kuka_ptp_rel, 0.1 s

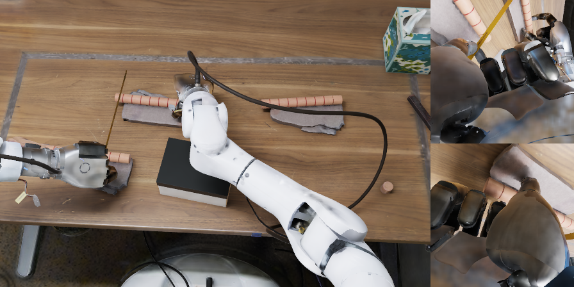R joints -14 -11 -63 -79 -39 -45 17, 634 68 31, 2 20 -98, -99 14 1, 46, tips -24 -138 242, -22 -194 243, -3 -143 149, 20 -139 146, 38 -145 136. L joints 52 80 23 -115 92 -38 30, 428 222 84, 47 -3 -88, 12 -99 10, 0, tips -15 155 233, -17 162 232, -4 148 149, 15 150 144, 34 154 132. Camera -6 -53 1114, 44 2 -90, 5 -100 0

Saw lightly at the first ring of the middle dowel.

R: PTP_REL {A1 -0.03, A2 -0.06, A3 0.01, A4 -0.04, A5 0.00, A6 0.01, A7 -0.02}
R: GRIP(48.5)
